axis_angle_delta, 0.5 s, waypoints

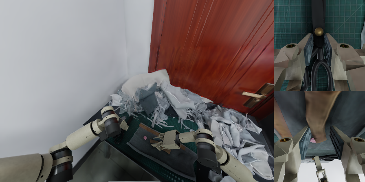R 381 -120 32, 23 54 -81, -92 39 -1, 31. L 480 86 30, 27 -15 -95, -48 -88 0, 18. Base. Camera 121 -2 674, 77 0 -63, 0 -100 1

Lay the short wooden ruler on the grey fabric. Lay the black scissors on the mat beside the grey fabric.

right position: 0.0 -0.1 -0.5; rotation: -0.49 -0.72 -0.49 0.3; gripper: 4.4
left position: -0.1 0.0 -0.5; gripper: 3.4
base: 0.0 0.0 0.0
